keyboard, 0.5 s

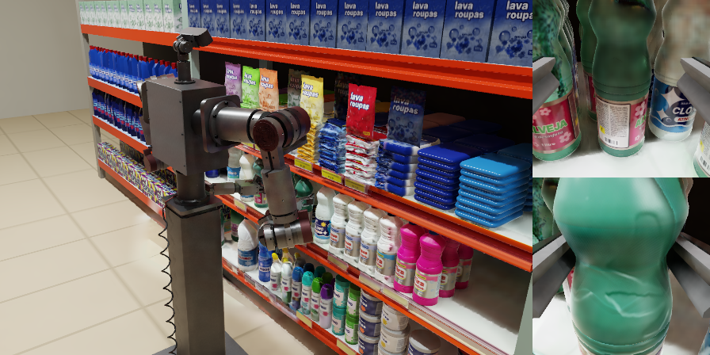R 154 719 1771, 44 10 89, 89 1 -45, 63. L 66 723 1885, 92 8 37, 37 0 -93, 80. Camera 892, 0 34 94, 100 0 0

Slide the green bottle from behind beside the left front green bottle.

R> x40 L> d26 w7 e1 x6
